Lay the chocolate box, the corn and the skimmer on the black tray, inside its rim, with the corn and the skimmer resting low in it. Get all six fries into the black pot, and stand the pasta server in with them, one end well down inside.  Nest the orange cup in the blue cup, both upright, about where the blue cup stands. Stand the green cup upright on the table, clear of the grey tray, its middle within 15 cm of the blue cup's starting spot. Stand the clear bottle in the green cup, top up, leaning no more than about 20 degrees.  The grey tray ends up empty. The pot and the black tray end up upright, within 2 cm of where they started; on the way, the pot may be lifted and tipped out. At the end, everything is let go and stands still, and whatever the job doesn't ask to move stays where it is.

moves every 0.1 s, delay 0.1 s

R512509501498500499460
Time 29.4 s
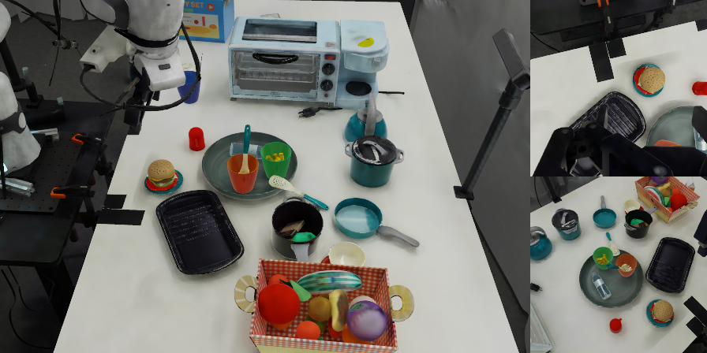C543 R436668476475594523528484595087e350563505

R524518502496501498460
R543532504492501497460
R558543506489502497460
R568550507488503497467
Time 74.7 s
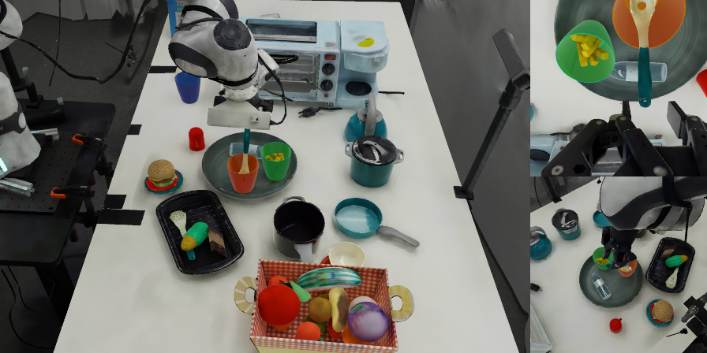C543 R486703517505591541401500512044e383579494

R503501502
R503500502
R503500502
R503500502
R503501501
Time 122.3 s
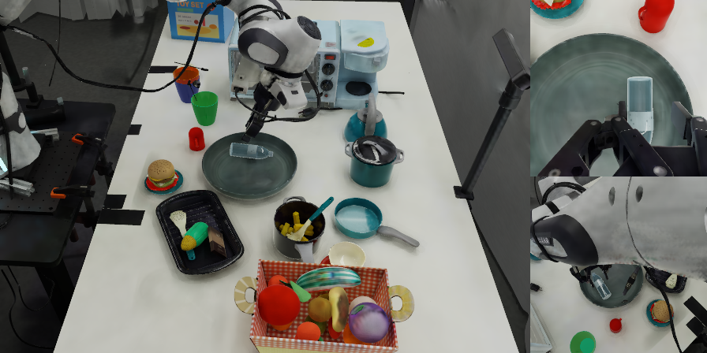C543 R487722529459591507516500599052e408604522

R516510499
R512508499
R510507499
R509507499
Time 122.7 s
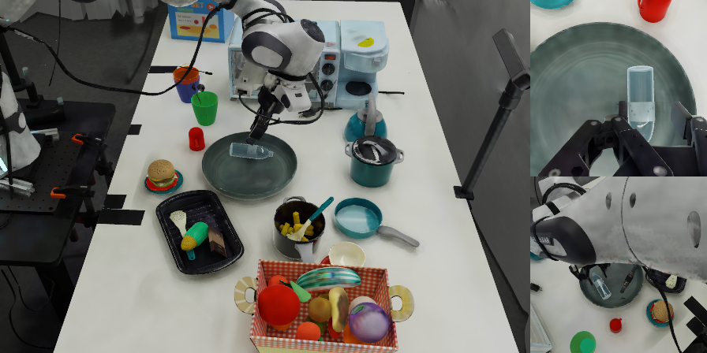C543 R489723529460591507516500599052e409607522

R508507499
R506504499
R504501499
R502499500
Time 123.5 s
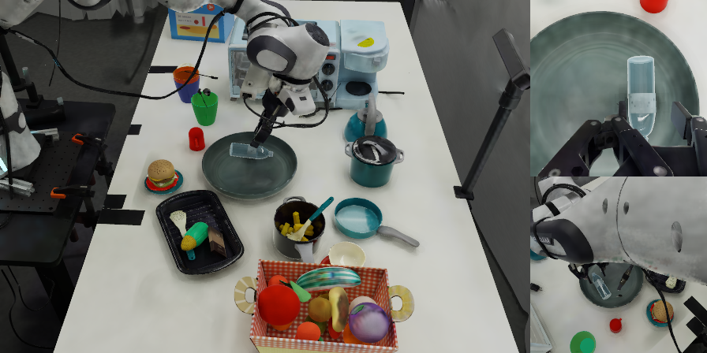C543 R491725529460591507517500599052e411610521

R498499500
R498499500
R498499500
R498499500
R498499500
R498499500
R498499500
R498499500
R498499500
R498499500
R498499500
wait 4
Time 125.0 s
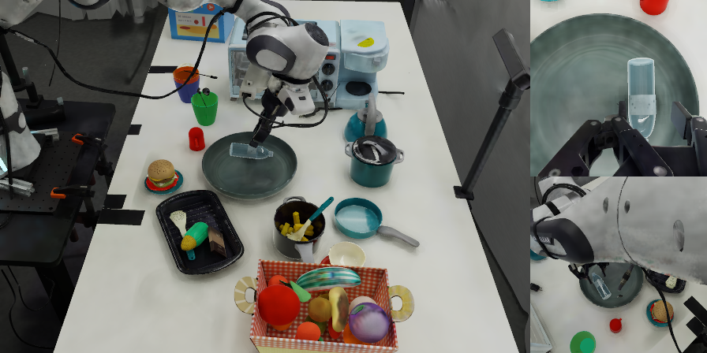C543 R491725529459591507517500599052e410610521

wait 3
R502510500
R502519500
R504529499500498499500
R506538499
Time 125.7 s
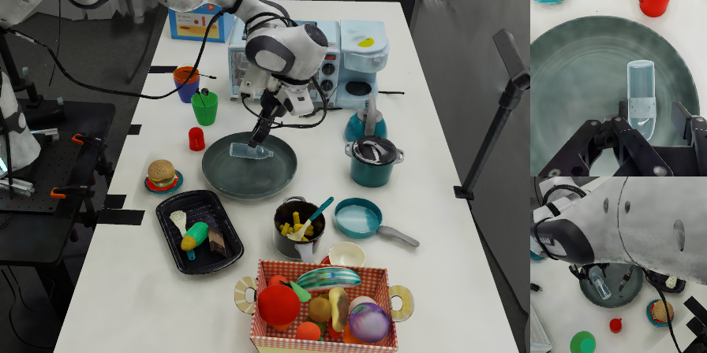C543 R490727529459591507517500599052e411611521

R507538498500497499500
R508535498500497499500
R510524498500498498500
R512514499
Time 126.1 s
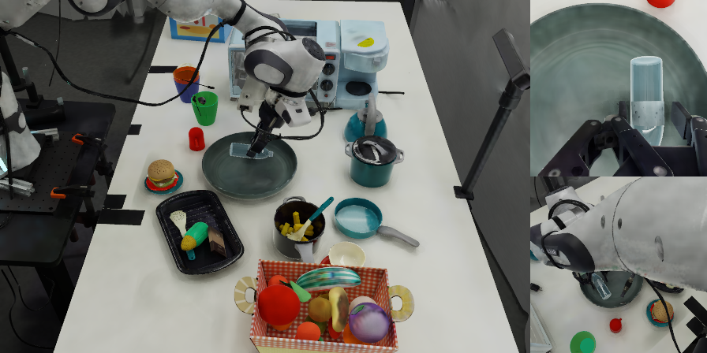C543 R488736529458591507515500599052e412614522

R513508499
R512505499
R512505499
R511506499
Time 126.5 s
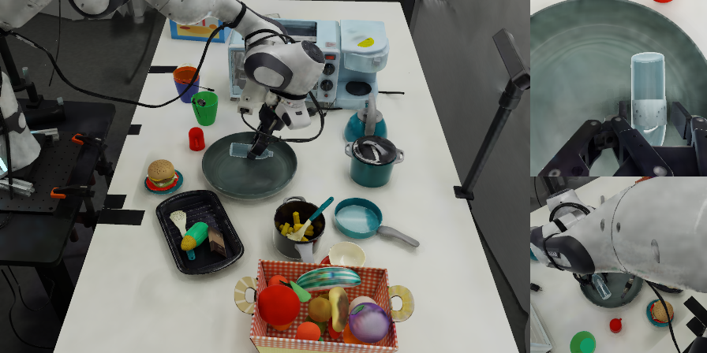C543 R490736529459591507515500599052e413615522

R509506499500498499460
R507507499500499499460
R504505499499499500460
R502503499499499500460
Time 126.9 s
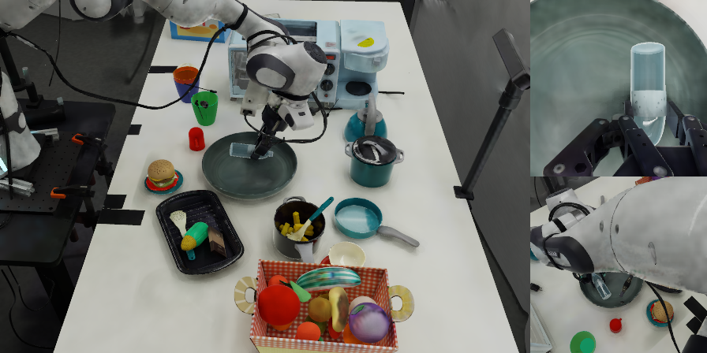C543 R492737529460591506514499599033e413617522

R501501499499499500466
R499502499499500500466
R498501499499500501466
R498501499
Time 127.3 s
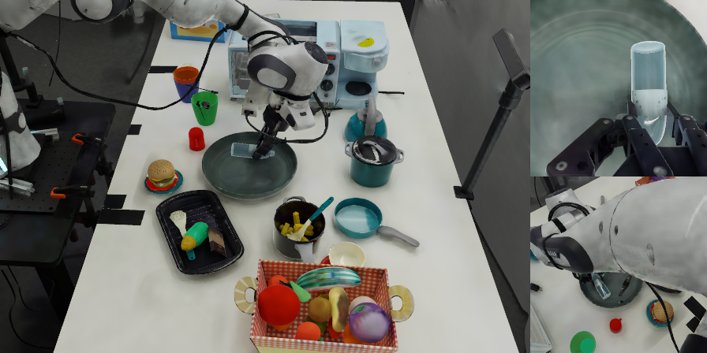C543 R492737529460592506514499599033e413617522

R498501499
R498501499
R498501499
R494489500
R489476500
R486469501
R483462502
R483466502
R484472501
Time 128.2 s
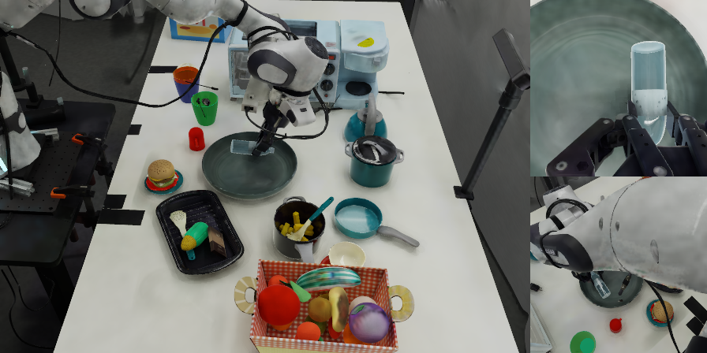C543 R491732529460592506513499599033e412614522

R485480500
R486485499
R487487499
R488487499
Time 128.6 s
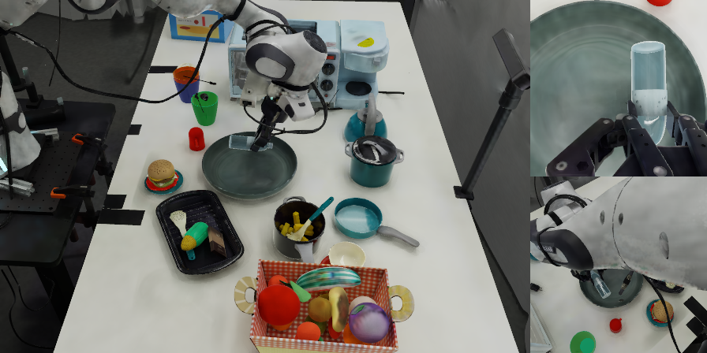C543 R490731529460591506513499599033e411611522

R489488500
R491491500
R493496499
R495501499
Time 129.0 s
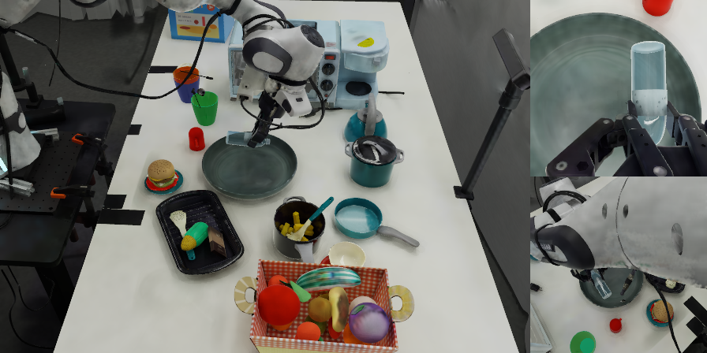C543 R488727529460591506514500599033e410608522

R498504499
R501504499
R504503500
R505502500
